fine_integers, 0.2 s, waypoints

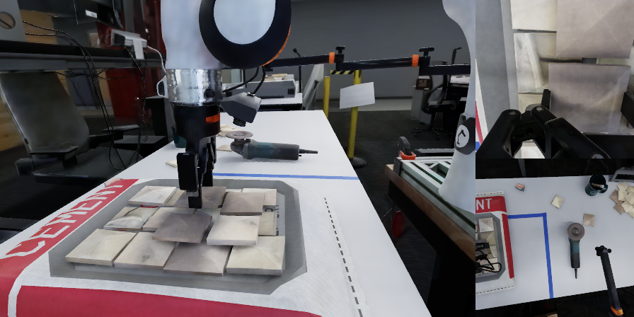R 479 68 98, 5 0 -100, -7 100 -1, 74. Camera 307 488 310, 22 -92 -31, -97 -22 -6
47875,6847,9823,-1062,30922,-101,7399

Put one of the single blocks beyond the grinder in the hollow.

48111,7183,9538,-782,30899,-129,4766
